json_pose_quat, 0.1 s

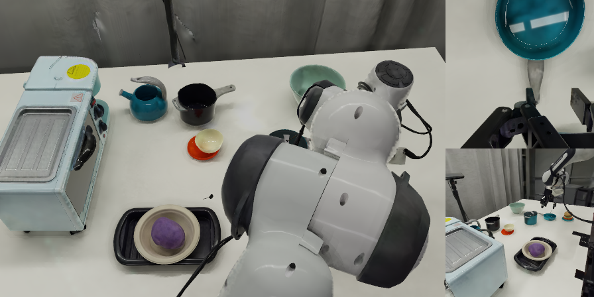R 616 -396 109, 26 -6 -96, 21 98 0, 44. Camera -26 -22 938, 63 -5 -77, -8 -100 -1
{"arm": {"position": [0.616, -0.396, 0.109], "rotation": [0.132, 0.106, 0.985, -0.016], "gripper": 0.044}}

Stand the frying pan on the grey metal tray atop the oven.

{"arm": {"position": [0.615, -0.402, 0.104], "rotation": [0.137, 0.106, 0.985, -0.016], "gripper": 0.043}}
